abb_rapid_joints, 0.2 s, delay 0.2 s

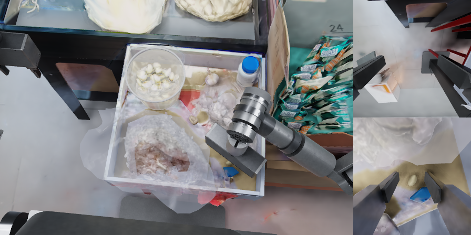R joints 145 -82 -146 -102 50 124 104, 299 -163 20, 7 -9 -99, -56 -83 3, 40. L joints -123 -74 115 -114 -37 135 -41, 452 425 148, 0 1 -100, 0 -100 -1, 80. Camera 66 -29 943, 35 3 -94, 9 -100 0
T_ROB_R: MoveAbsJ [144.5,-81.7,-145.6,-102.1,49.9,123.6,103.8], vmax, fine, tool0;
T_ROB_R: g_MoveTo 39.8;
T_ROB_L: MoveAbsJ [-123.0,-74.3,114.7,-114.4,-36.8,134.8,-41.5], vmax, fine, tool0;
T_ROB_L: g_MoveTo 80.0;

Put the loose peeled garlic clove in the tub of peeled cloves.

T_ROB_R: MoveAbsJ [145.4,-82.2,-146.4,-100.9,50.5,121.6,100.7], vmax, fine, tool0;
T_ROB_R: g_MoveTo 64.0;
